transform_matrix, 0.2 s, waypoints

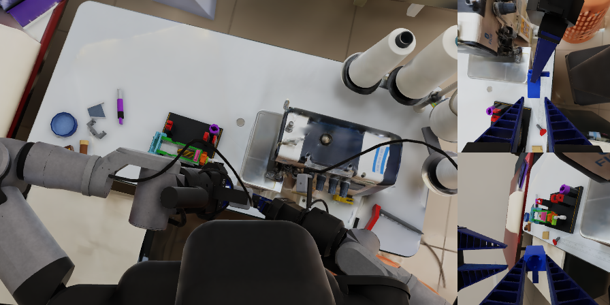R 221 -46 201, 52 78 -35, 6 -45 -89, 29. L 220 -2 241, 4 -49 -87, -97 17 -14, 32. Camera 145 -1 1159, 18 0 -98, 0 -100 0
right matrix: 0.851 0.060 0.522 0.221 -0.445 -0.446 0.777 -0.046 0.279 -0.893 -0.352 0.201; gripper: 0.029
left matrix: -0.222 -0.974 0.042 0.220 -0.855 0.173 -0.489 -0.002 0.469 -0.144 -0.871 0.241; gripper: 0.032

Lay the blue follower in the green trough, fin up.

right matrix: 0.851 0.059 0.522 0.221 -0.445 -0.444 0.777 -0.046 0.278 -0.894 -0.352 0.201; gripper: 0.000
left matrix: -0.098 -0.995 0.020 0.219 -0.838 0.072 -0.541 -0.003 0.537 -0.070 -0.841 0.242; gripper: 0.020
